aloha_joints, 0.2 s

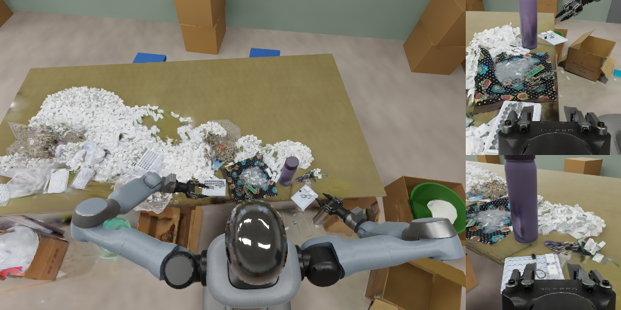R joints -90 -10 -11 99 74 46 -8, 358 -414 81, 76 44 -48, 51 -86 1, 49. L joints 139 26 -69 -91 -61 -21 47, 403 180 119, 3 -82 -58, -100 -3 0, 49. Camera -86 41 1325, 50 0 -86, -4 -100 -2
[2.430, 0.446, -1.208, -1.583, -1.059, -0.373, 0.816, 0.48, -1.578, -0.173, -0.193, 1.724, 1.290, 0.809, -0.132, 0.47]

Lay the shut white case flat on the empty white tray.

[2.430, 0.446, -1.208, -1.583, -1.059, -0.373, 0.816, 0.49, -1.559, -0.166, -0.210, 1.728, 1.286, 0.805, -0.132, 0.48]
